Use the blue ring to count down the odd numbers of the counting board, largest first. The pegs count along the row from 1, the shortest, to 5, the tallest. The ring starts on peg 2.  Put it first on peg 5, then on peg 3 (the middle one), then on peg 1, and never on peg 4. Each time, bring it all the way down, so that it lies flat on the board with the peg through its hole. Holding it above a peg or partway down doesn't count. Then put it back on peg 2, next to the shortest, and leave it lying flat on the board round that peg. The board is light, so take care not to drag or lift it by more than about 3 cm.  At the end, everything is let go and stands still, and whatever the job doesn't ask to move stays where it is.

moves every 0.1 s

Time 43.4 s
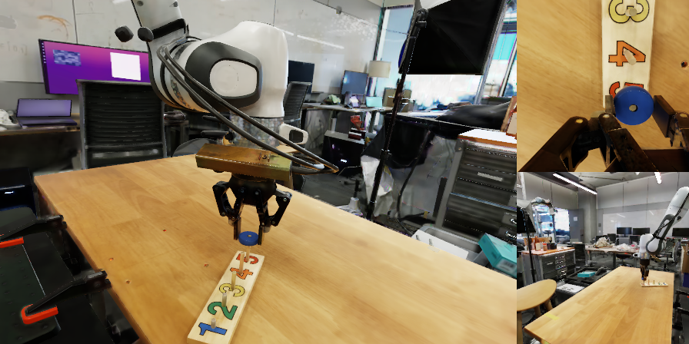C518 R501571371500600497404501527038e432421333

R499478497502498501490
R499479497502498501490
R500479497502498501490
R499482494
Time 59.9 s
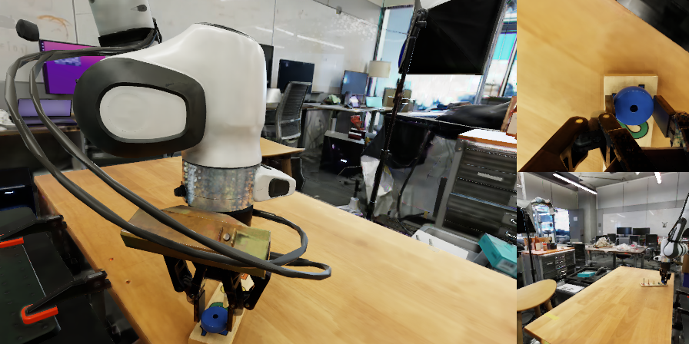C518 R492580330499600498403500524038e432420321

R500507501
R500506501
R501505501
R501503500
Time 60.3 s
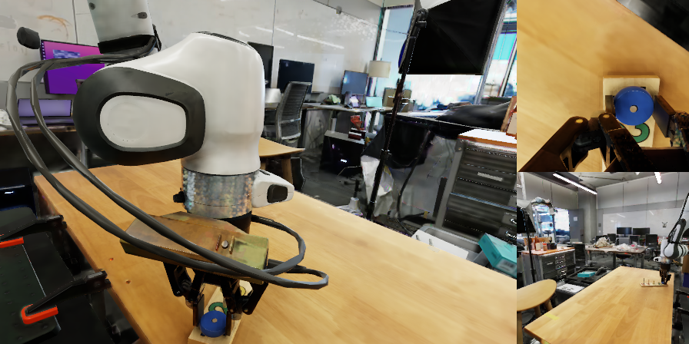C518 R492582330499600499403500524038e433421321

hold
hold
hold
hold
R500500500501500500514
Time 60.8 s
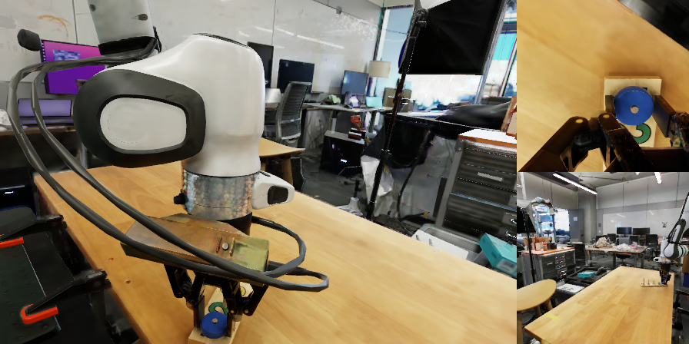C518 R492582330499600499403500524038e434421321

hold
R500500499500500500506
hold
R500500499500500500494
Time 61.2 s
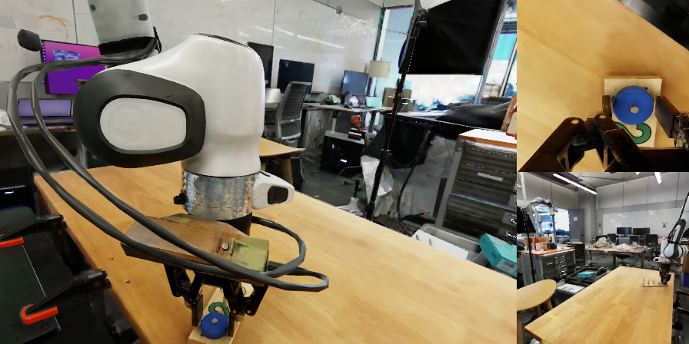C518 R492582330499600499403500524043e434421321

hold
hold
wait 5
R499499499500500500476
R499498500500500500476
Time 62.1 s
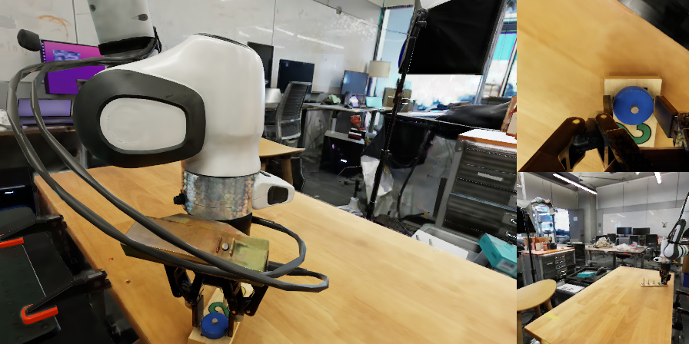C518 R492582330499600499403500524040e434421321

R499498500500500500478
R498497500500500500482
R498497500500500500482
R498497500500500500482
R498497500
R498497500
R498496500
R498496500
R497493501
R495490501
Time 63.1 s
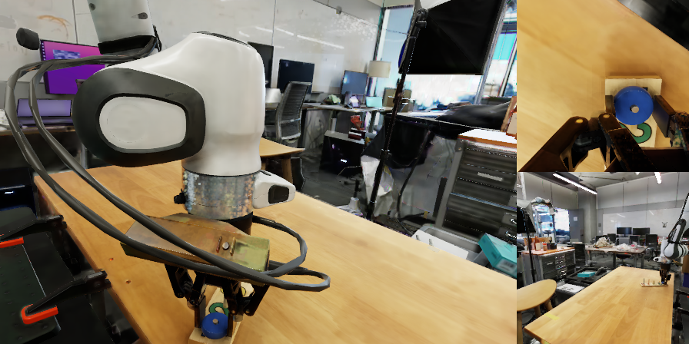C518 R492581330500600499403500524038e433420321

R494481501
R492474501
R493472503
R494473505
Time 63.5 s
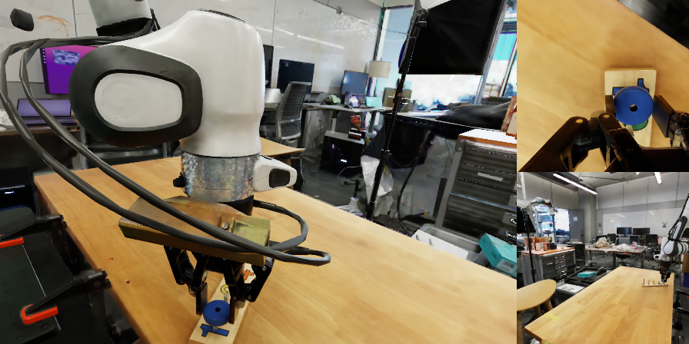C518 R493576331501600499403501525038e428418321

R497480513
R498487518
R499493520
R499497517
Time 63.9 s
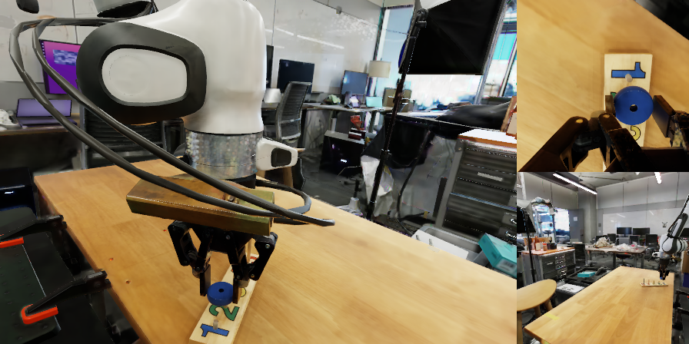C518 R493572334502600499403502523038e424416322

R501501516
R502503515
R503504515
R504506516500501503490
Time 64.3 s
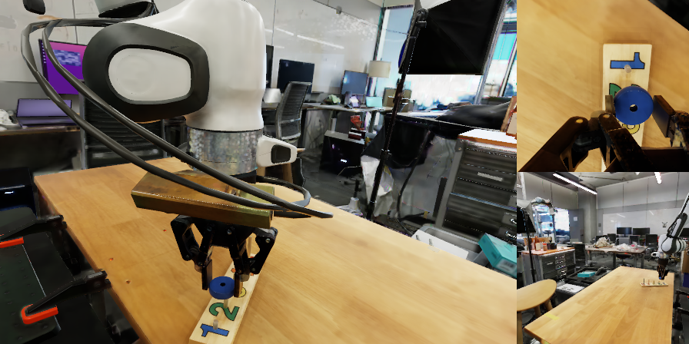C518 R493572337502600499403502523038e424416323

R503507514500501503490
R503510512500501503490
R502512510500501503490
R502511509
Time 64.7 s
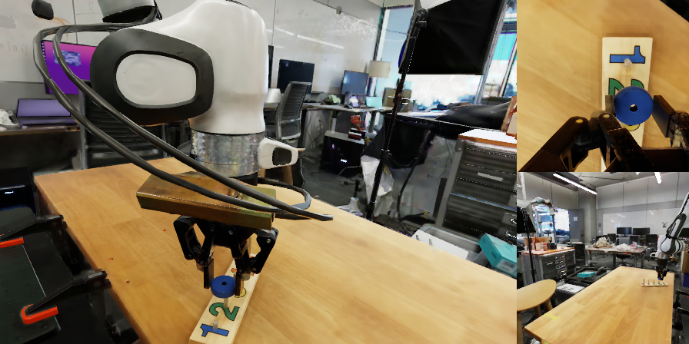C518 R494573339501600500403501524038e425417323

R503509508
R503507507
R503505506
R503505506
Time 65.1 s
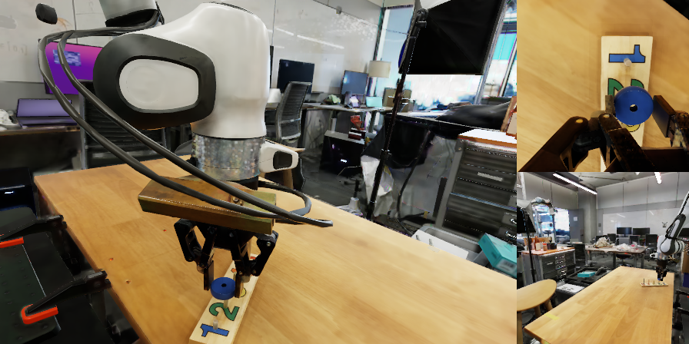C518 R494574339501600500403501524038e427417323

R503505506
R502504505
R501504502
R501502499
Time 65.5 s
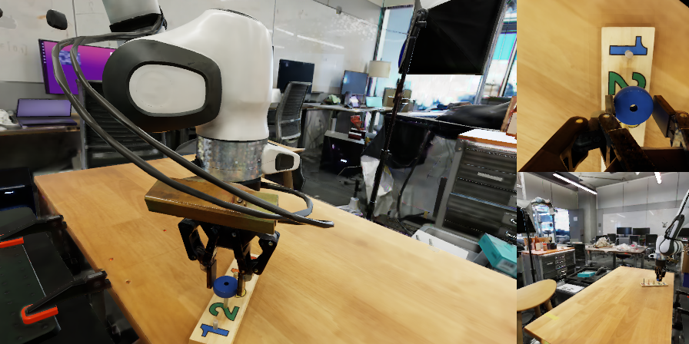C518 R494575341500600500403500524038e428418324

R500501497
R500499497
R499499499
hold
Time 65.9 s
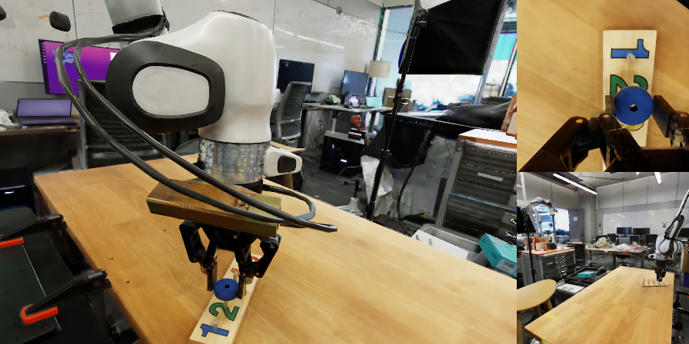C518 R494575340499600499403499524038e429418324

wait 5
R500501499
R500503500
R500503500
R500503500
R500503500
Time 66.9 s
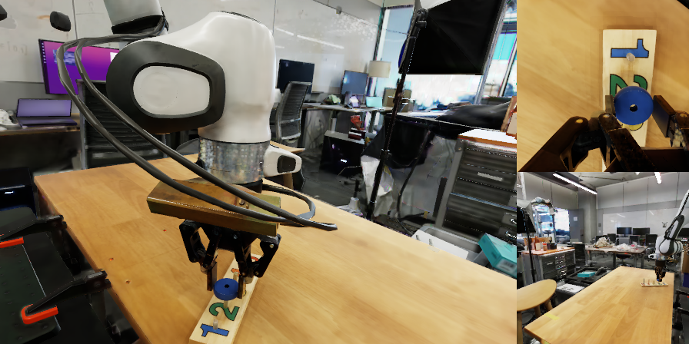C518 R494575340499600499403499524038e429418324

R500503500
R500503500
R501502500
hold
R502501501
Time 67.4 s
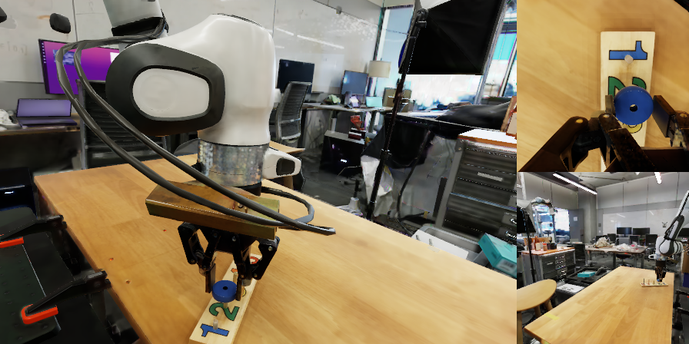C518 R494576340499600499403499524038e429419324

R502500501
R502500501
R502500501
R502500501
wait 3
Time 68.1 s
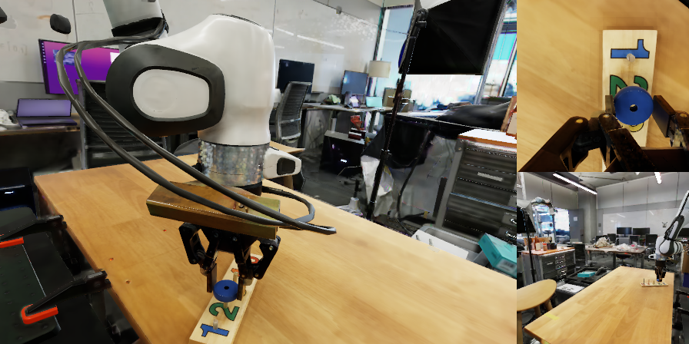C518 R494576340499600499403500524038e430419324

hold
R501501500
R502501500
R502502500
R501502500
R500503500
R500503500
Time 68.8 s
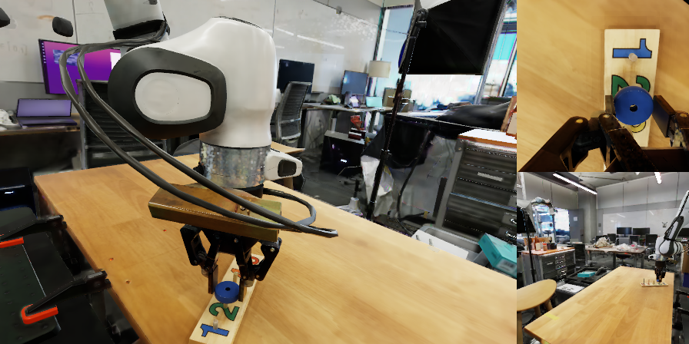C518 R495577341499600499403500524038e430419324

R500503500
R500504500
R500506500
R499508499
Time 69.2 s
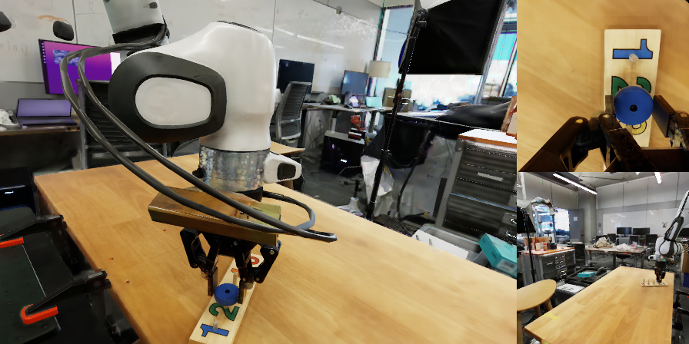C518 R495578341499600499403500524038e431420324

R499508500
R500509500
R500509500
R500507500
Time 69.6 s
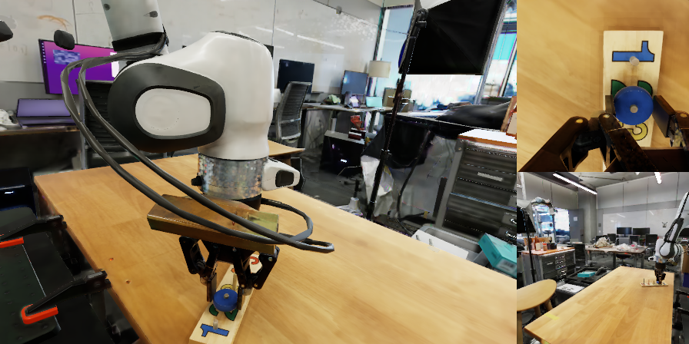C518 R494580340499600499403500524038e434421324

R500506500
R500505500
R500503500
hold
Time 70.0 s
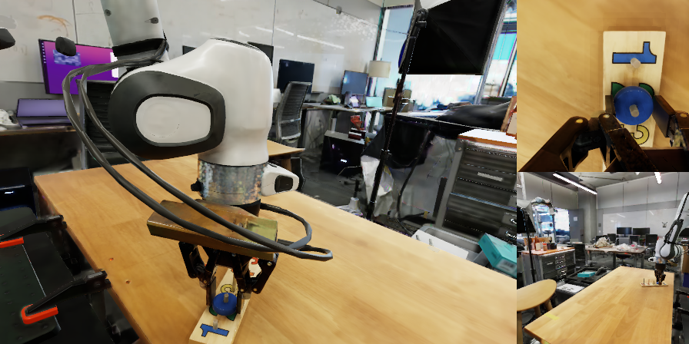C518 R494582340499600499403499524038e435422324

hold
hold
hold
R500500500500500500522
R500500500500500500522
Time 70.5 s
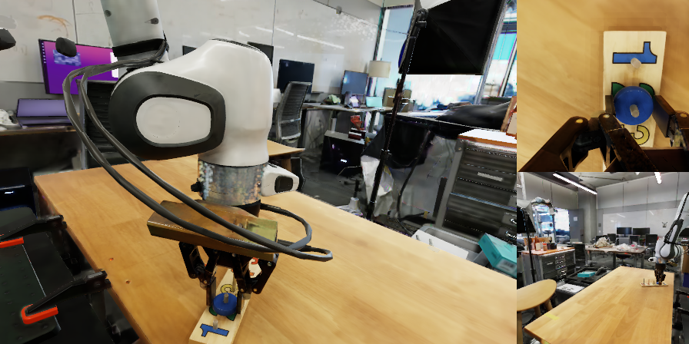C518 R494582340499600499403500524041e435422324

R500500500500500500522
R500500500500500500515
R500500500500500500507
hold
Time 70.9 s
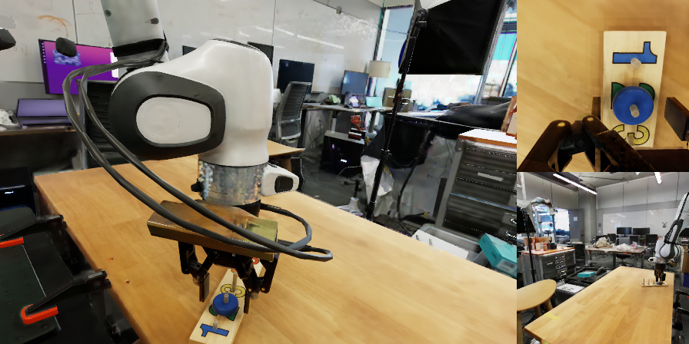C518 R494582340499600499403500524060e435422324

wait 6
R499496499500500500506
R498492499500500500506
R497482499500500500515
R495472499500500500510
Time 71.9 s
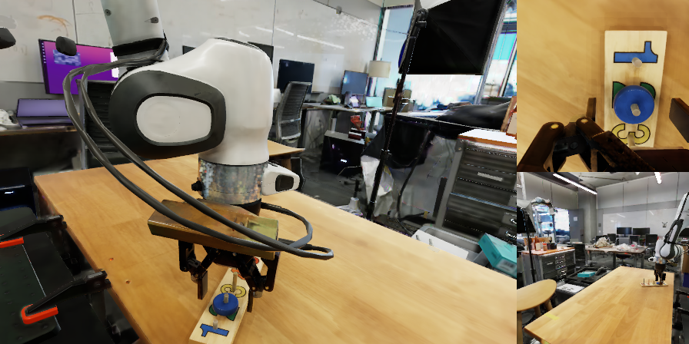C518 R495581341500600499403500524072e434421324

R493457498500500500516
R488446497500500501508
R484441494499499502507
R482439493499498502500
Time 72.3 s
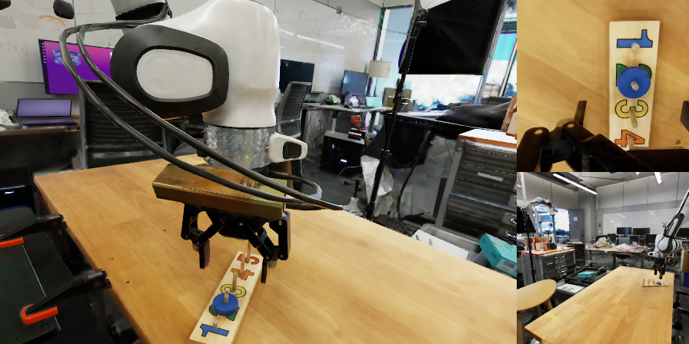C518 R497569342501600500403501526084e424416325

R481449492499498502500
R481460493499498502500
R482475493500498502500
R483487494500498503500
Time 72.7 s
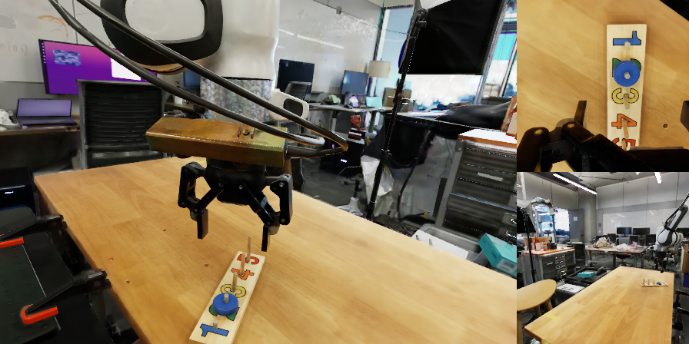C518 R496558341502600499403502526084e412412326

R484494495501498503500
R486497496501498503500
R487497496501498503500
R488497496500498503500
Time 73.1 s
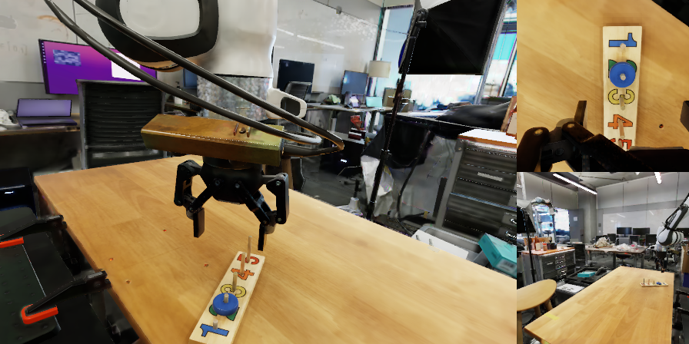C518 R494558341501600499403501525084e411412326

R490496496
R493496498
R496497499
R498498500
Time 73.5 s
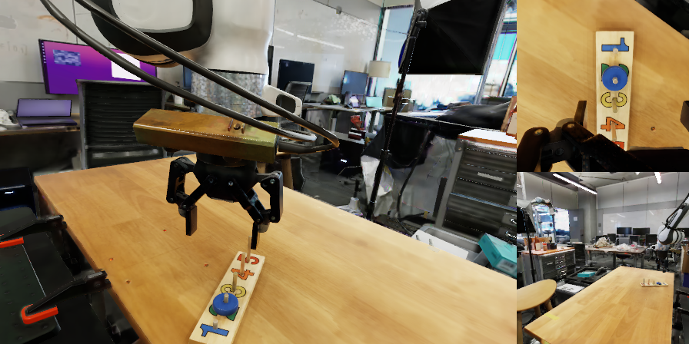C518 R492557340499600499403499524084e409411326

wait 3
R501502500
R501502500
R501502500
R501502500
R501502501
R501502501
R501502500
R501501500
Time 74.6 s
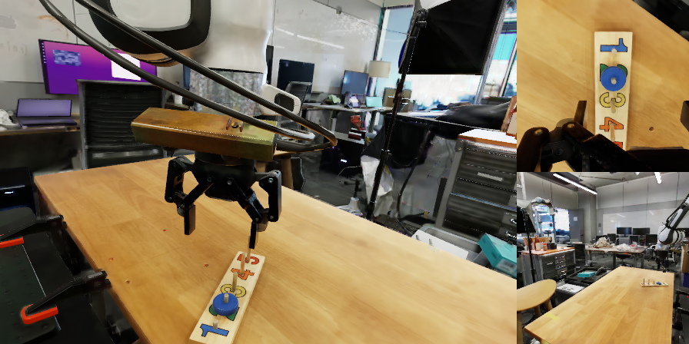C518 R492557340499600499403499524084e408411326

hold
R502500500
R502500500
R502500500
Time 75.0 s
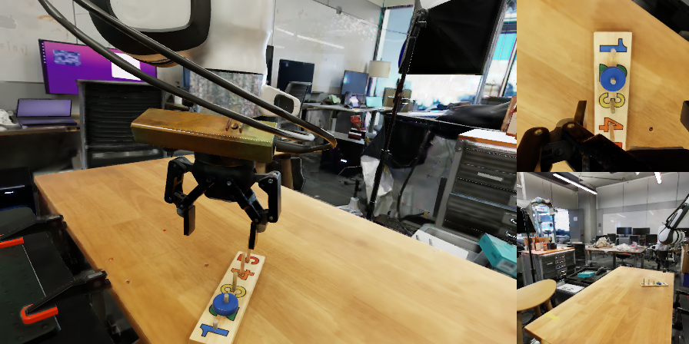C518 R491557340499600499403499524084e408411326

R502500500
R502500500
R502500500
R502500500
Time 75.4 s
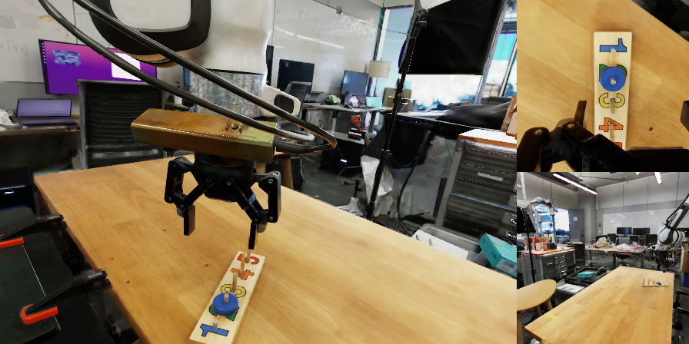C518 R491557340499600499403499524084e408411326

done
